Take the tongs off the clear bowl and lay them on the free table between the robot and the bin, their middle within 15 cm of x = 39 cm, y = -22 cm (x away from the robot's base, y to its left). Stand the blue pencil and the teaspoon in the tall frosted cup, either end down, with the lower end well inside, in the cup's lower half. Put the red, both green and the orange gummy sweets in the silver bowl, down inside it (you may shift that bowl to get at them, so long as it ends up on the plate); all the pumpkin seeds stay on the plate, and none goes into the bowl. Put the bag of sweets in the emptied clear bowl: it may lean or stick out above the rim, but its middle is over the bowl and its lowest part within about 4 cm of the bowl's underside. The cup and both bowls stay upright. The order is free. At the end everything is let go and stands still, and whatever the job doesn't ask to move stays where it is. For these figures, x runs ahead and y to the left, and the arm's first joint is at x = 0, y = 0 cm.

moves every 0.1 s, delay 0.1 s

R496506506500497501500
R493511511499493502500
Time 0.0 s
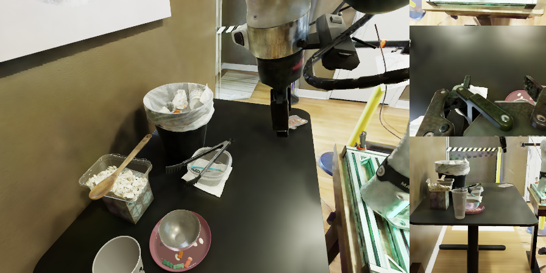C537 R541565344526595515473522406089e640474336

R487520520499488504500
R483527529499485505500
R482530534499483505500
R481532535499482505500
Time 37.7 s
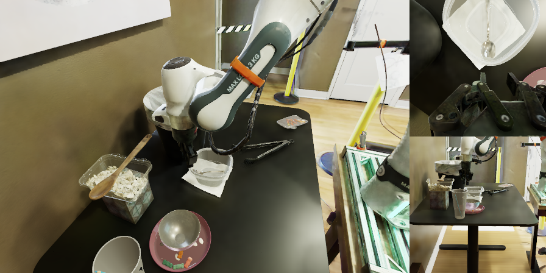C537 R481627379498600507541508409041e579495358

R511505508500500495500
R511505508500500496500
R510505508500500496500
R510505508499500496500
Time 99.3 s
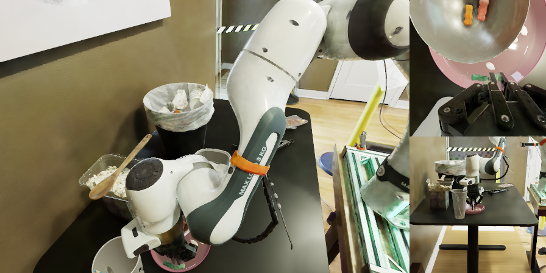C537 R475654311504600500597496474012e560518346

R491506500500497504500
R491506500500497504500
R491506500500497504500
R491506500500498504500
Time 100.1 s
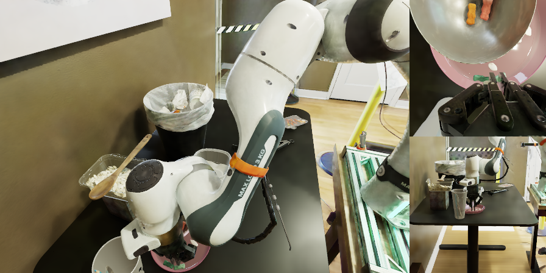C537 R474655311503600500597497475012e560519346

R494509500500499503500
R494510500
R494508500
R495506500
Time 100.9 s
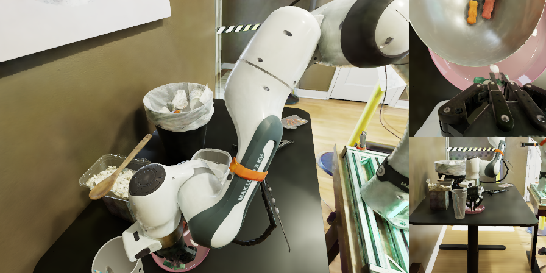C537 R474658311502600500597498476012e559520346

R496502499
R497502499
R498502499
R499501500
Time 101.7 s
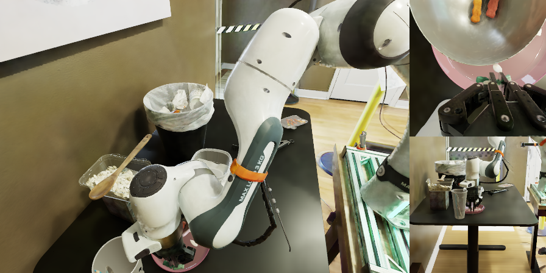C537 R473658311500600500597500477012e559521346

R501501501500500500527
R502501502500500499524
R503502503500500499514
R503501504500500499505
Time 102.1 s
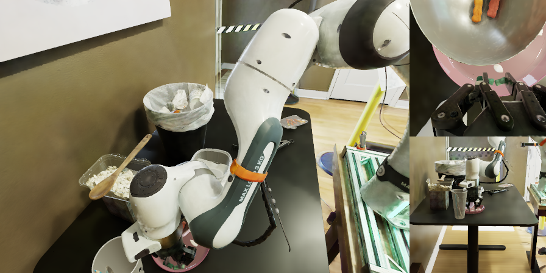C537 R473658311500600500597500476037e559521346

R502500504
R503494504
R504488505
R499481506499506500500
R495473508498512500500
R490466509497519500500
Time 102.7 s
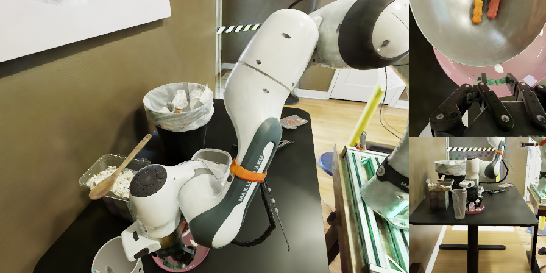C537 R471657312499600500596501472039e559520346

R488462508496523500500
R491464506495521499500
R495468505496518498500
R502476504497512497500
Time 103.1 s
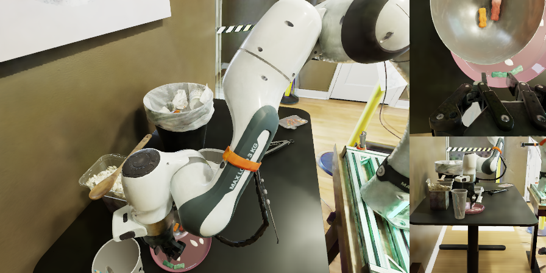C537 R465650313495600497588503453039e560519347

R507483502498507496500
R510487501499504496500
R511489501499502496500
R511489501499502496500
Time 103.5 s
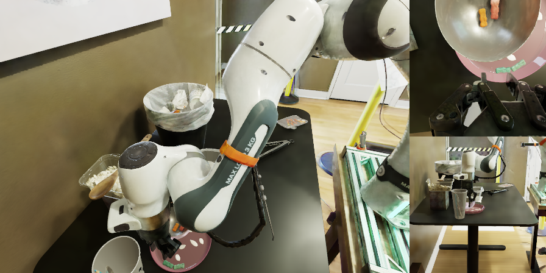C537 R464648314494600496586503449039e560518347

R511489501499501496500
R510489501499501497500
R508491501
R507495500
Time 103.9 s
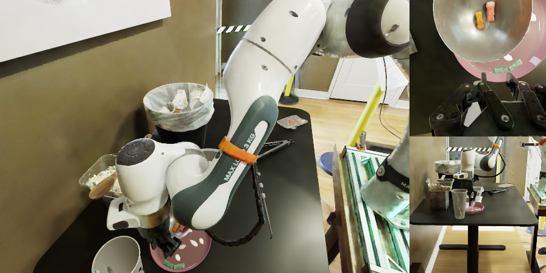C537 R465646314496600496585501447039e561516347

R506498500
R504501500
R502502500
hold
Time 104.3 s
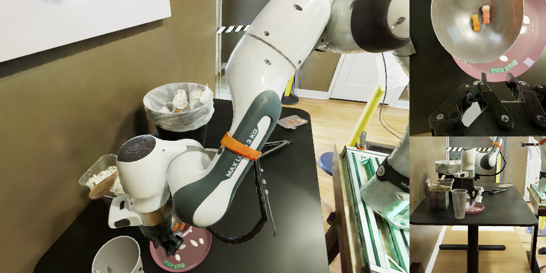C537 R467645314498600496585500447039e562515347

hold
R497500499
R497500499
R497500499
R497500499
R497500500
R497500500
R497500500
R500503498501496500473
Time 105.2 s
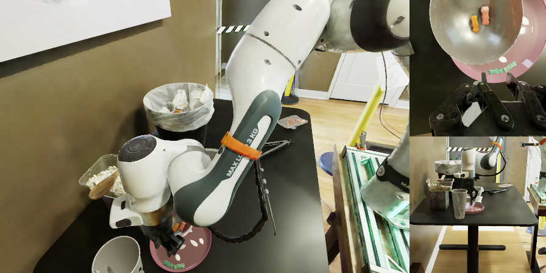C537 R467646314498600495585500448039e562515348

R503506496502492500473
R509512494503485499477
R514518492504479499487
R515523492505477498500
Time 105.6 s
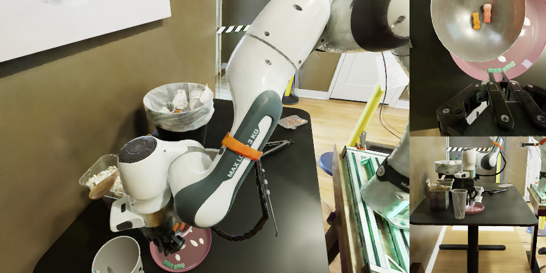C537 R468646313498600495589500455014e562515347

R514525493505477499500
R509525495505484499500
R505524498504490500500
R502522499503495501500
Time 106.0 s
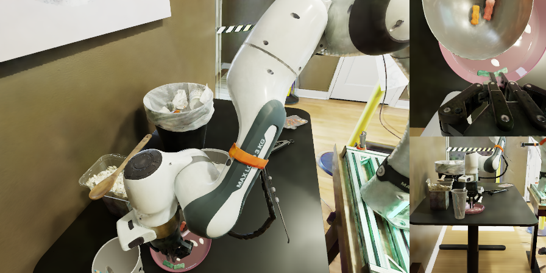C537 R473652311501600498597498474012e561517347

R499517500503497501500
R497514501502498501500
R496511501503498502500
R495510502503498502500
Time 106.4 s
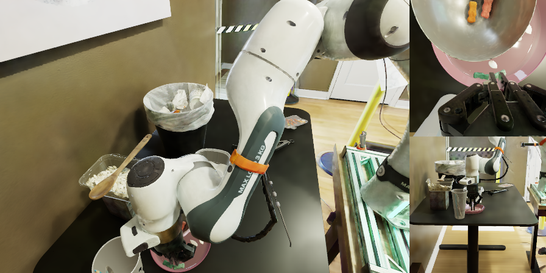C537 R474654310502600498597498475012e560518347

R495510502503498502500
R495510502503498502500
R495511502503498502500
R495511502503498501500
R496511501
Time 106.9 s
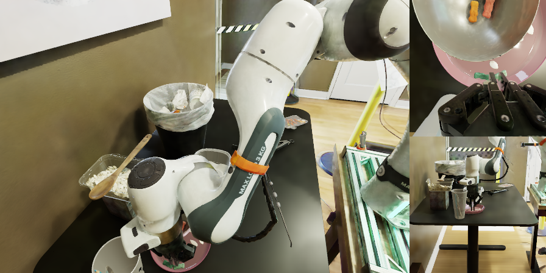C537 R474655310501600498597498476012e560518347

R495510501
R494509502
R493511502
R493513502
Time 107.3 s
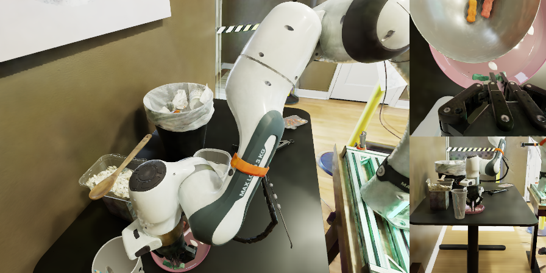C537 R474656310502600499597498477012e560519347

R493512501
R493510501
R493508501
R493507501
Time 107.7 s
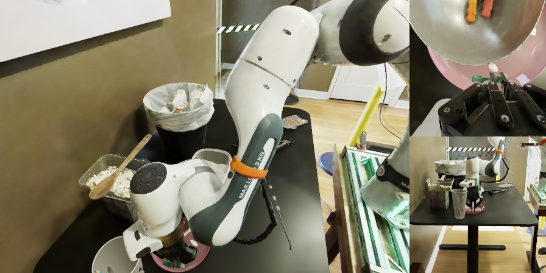C537 R474658310502600499597498477012e559520347

R494505501
R496504500
R497503500
R499504501
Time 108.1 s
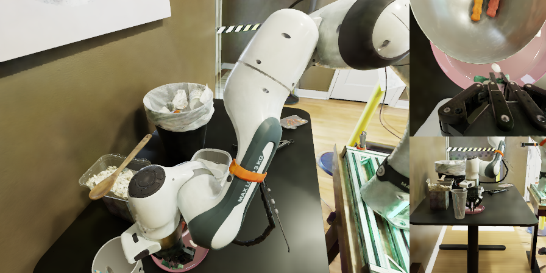C537 R473658310500600500598500478012e559521346

R501504501
R501504501
R502503501
R502503501
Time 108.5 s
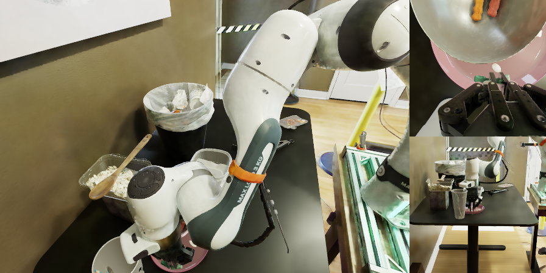C537 R472658310500600501597500477012e558522345

R502503501
R502503501
R502502501
R502502501
R502502501
R502502501500500500527
R502503502500500500527
R502503502500500500524
R503503502499500500514
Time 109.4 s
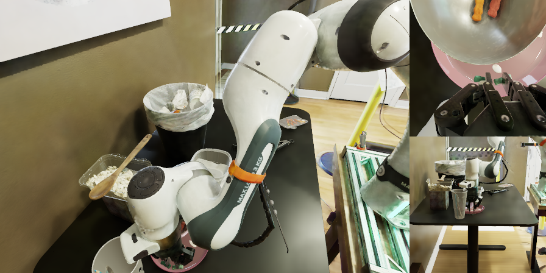C537 R472659311500600501597500477030e558522345

R503502502499500500505
R503502502
R504497502
R505493502
R509486501501497500500
R513479500503493500500
R519472498506486500500
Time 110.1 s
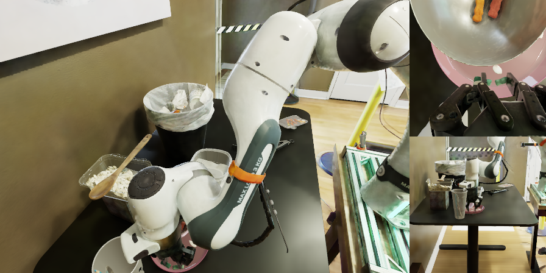C537 R472659311500600502598501478039e559521345

R525465496508481500500
R529460494510478499500
R531456495510477499500
R529458498510480499500
